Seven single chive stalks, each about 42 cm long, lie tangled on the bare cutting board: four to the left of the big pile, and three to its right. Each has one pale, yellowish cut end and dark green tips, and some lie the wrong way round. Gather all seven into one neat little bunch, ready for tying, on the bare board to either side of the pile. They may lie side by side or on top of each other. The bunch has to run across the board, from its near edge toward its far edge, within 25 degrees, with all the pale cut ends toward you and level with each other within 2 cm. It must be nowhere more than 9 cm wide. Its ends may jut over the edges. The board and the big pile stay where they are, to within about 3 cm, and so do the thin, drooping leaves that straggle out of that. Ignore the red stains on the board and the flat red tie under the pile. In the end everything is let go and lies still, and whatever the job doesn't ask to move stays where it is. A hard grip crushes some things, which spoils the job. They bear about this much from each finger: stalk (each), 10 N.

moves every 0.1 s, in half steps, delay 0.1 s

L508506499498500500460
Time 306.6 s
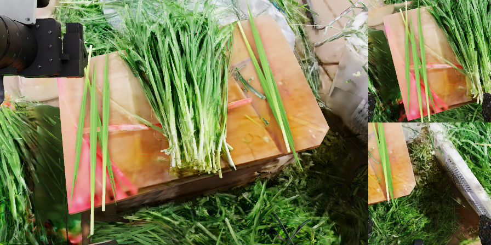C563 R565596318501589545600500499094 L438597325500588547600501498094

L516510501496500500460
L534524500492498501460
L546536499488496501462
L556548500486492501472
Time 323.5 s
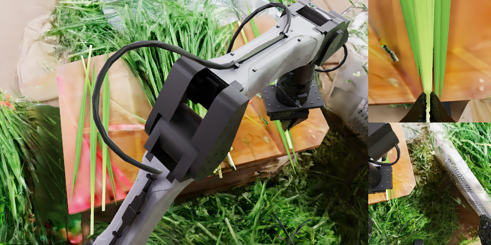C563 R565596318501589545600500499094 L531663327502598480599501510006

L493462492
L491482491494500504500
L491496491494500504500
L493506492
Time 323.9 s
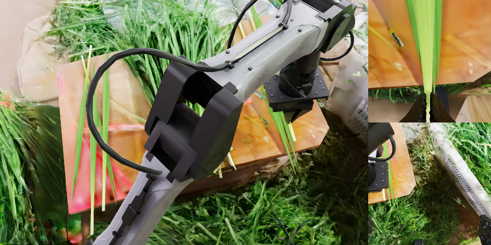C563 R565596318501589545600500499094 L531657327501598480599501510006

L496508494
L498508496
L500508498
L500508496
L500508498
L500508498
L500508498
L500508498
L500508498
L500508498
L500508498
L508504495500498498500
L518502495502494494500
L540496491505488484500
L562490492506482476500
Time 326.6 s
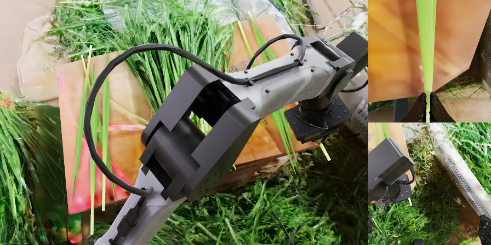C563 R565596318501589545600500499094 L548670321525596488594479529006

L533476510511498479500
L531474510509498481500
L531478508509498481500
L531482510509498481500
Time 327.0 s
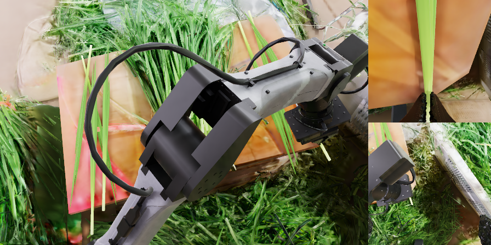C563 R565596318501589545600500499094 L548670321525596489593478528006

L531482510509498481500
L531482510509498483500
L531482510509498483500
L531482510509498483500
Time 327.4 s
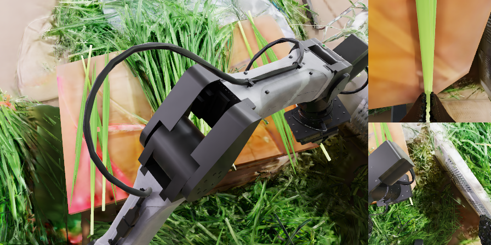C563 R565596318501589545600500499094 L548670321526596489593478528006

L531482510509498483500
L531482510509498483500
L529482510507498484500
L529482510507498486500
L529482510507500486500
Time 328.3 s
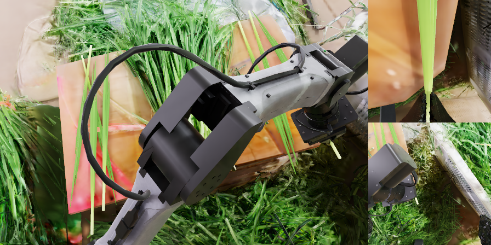C563 R565596318501589545600500499094 L553670321534594493591470528006

L490490505
L492490503
L494490500
L496490500
L496492500
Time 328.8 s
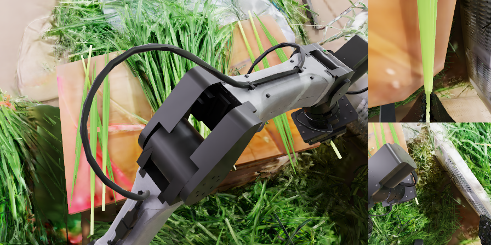C563 R565596318501589545600500499094 L553669322534594493591469528006

L496494500
L496496500
hold
hold
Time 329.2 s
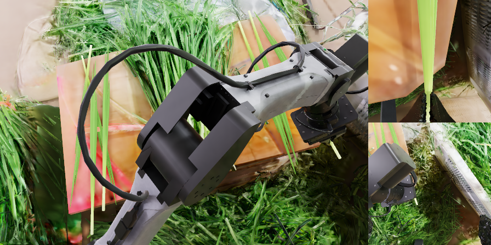C563 R565596318501589545600500499094 L552669321533594492591470528006

L500498504
hold
hold
hold
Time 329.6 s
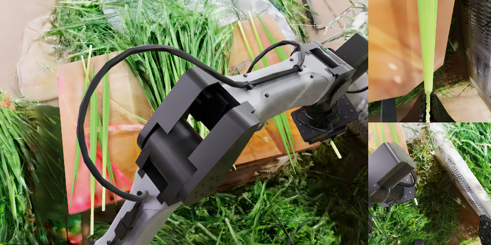C563 R565596318501589545600500499094 L552668321533594492591470528006

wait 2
L500502502500498500510
L500502502500498500510
L500502502500498500506
hold
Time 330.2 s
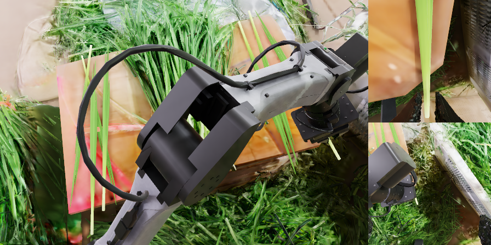C563 R565596318501589545600500499094 L552668321533594493591470528015

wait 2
L498492500502498498500
L498484500
L492462499506498494500
L486448495509500491500
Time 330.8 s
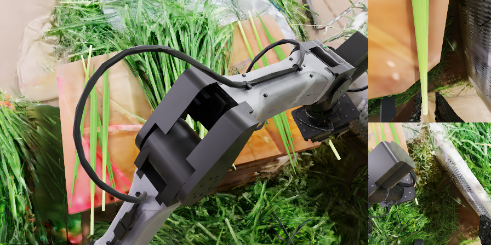C563 R565596318501589545600500499094 L553665322535593494591468527015

L475432510516500493510
L468428528522502497510
L464456557529502510505
L457486575532504522500
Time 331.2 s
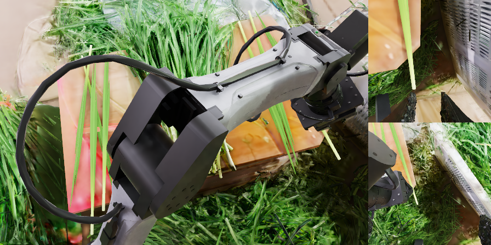C563 R565596318501589545600500499094 L550651325541591504588459524024

L464504568528504524500
L465520572530504530500
L461538577530504536500
L466548564524502534500
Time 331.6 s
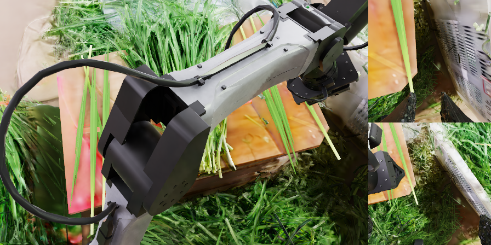C563 R565596318501589545600500499094 L546644337535592520591462517024

L463558571524500536500
L457560577527500538500
L463556573524500534500
L459552581524498534500
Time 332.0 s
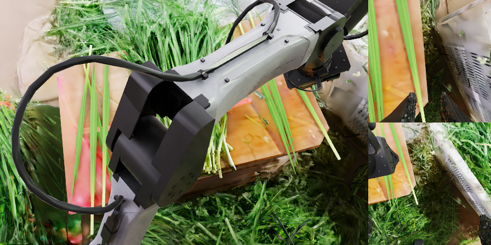C563 R565596318501589545600500499094 L542645347524591533595471513024

L460548587524498532500
L460546593526498532500
L456548595524496534500
L458548597524496532500
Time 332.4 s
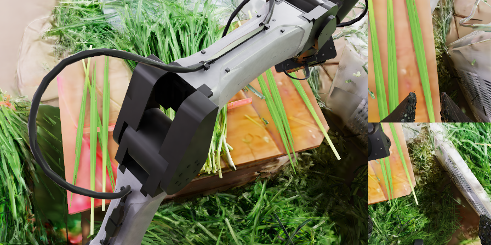C563 R565596318501589545600500499094 L535646359513589544597480512024

L461548601524494532500
L469548574516496527500
L469552574516496525500
L469558574516496525500
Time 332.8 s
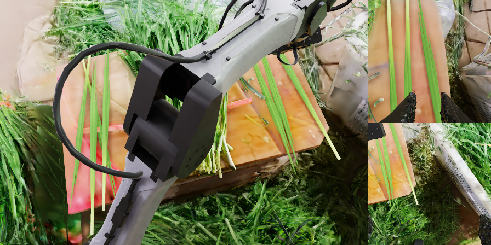C563 R565596318501589545600500499094 L530646371503585552598488513024

L467562580518496527500
L475562572516496523500
L480566557513496519500
L489566547513496515500
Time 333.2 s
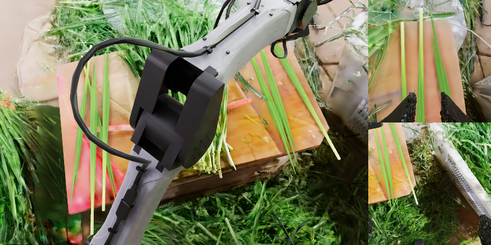C563 R565596318501589545600500499094 L525650379495582557599496514024

L495566542513498513500
L495572538509498511500
L492576533507498512500
L490576527505496512500
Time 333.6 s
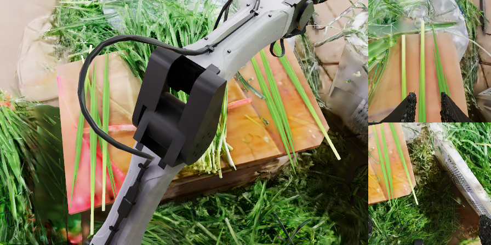C563 R565596318501589545600500499094 L525651383494579561599496514024

L489576523503496512500
L491582519501498514500
L491588517501498514500
L491586515501498512500
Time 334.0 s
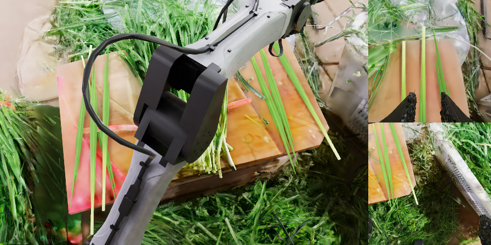C563 R565596318501589545600500499094 L524652385493577563599497515024

L491580513501498512500
L491574509499498512500
L491572509499498510500
L490574507499498510500
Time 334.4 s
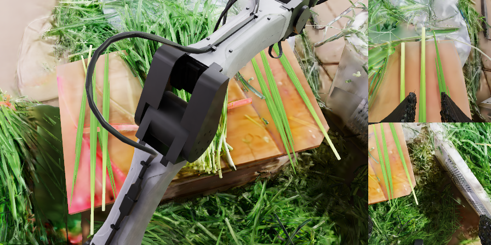C563 R565596318501589545600500499094 L524653386493577564599497515024

L490574507497498510500
L492566505497498510500
L494546502497498508500
L498516500
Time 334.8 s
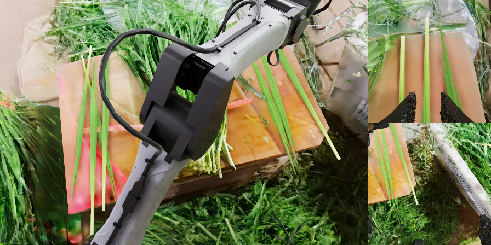C563 R565596318501589545600500499094 L523663386489578562599502516024

L502492502
L502488502
L504490500
L504490500
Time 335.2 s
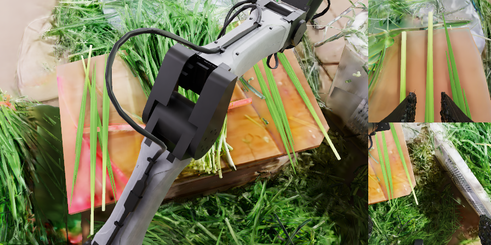C563 R565596318501589545600500499094 L522663387488577562599503516024

L504490500
L504490500
L504490500
L504490500
L504490500
L504490500
L502498504
L498506506
L498518506
L496526506
L497530508
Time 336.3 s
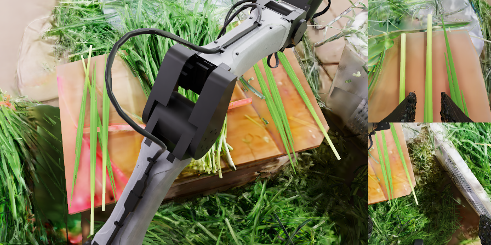C563 R565596318501589545600500499094 L523663387488577563599502516024

L496536506
L494544504
L492548503
L492554501
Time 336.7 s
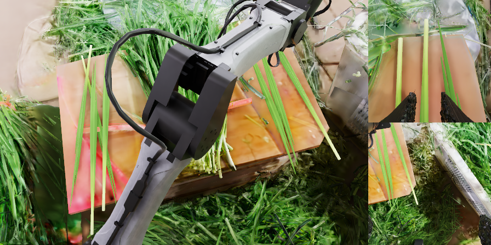C563 R565596318501589545600500499094 L524662388489575565599500516024

L490562497494500502500
L488564497494500504500
L488562495494500504500
L488552497494500504500
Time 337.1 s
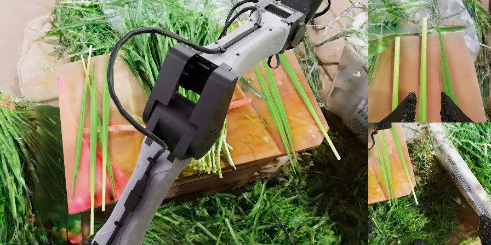C563 R565596318501589545600500499094 L524664388490575565599500516024

L488548497494500504500
L488546497494500504500
L488546497494500504500
L488542495494500504500
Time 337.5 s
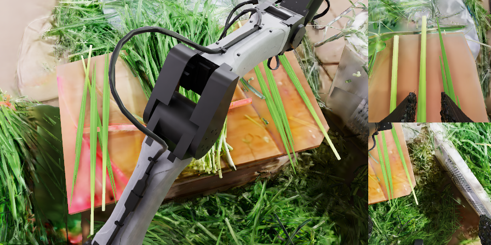C563 R565596318501589545600500499094 L523667388489576565599500516024

L490530497
L498510498
L498506498
L498506498
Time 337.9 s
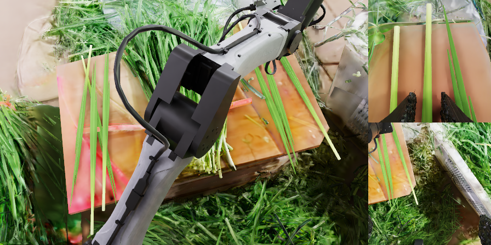C563 R565596318501589545600500499094 L522669388488576564599501516024

L498506498
L498506496
L498506496
L498506496
L498506496
L498506496
L498506496
L498506496
L498506496496500500484
L498506496496500500484
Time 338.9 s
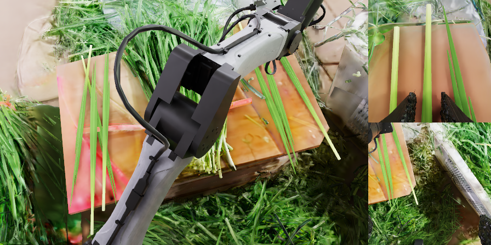C563 R565596318501589545600500499094 L522669388488576564599501516016

L500504496496500500492
L502504494
L502506494
L502504494
L502498496
L502490496
L504468496
L504446496
